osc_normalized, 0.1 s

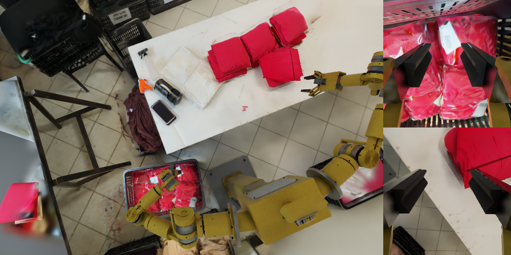R 447 -422 250, 34 8 -94, 80 -54 25, 57. L 280 444 -202, -3 -8 -100, -36 -93 8, 40. Camera 281 304 1378, 16 -6 -99, -38 -93 -1

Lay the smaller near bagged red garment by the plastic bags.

[0.000, 0.000, 0.000, 0.000, 0.000, 0.000, -0.31, -0.047, 0.037, -0.099, 0.049, -0.002, 0.003, 0.14]
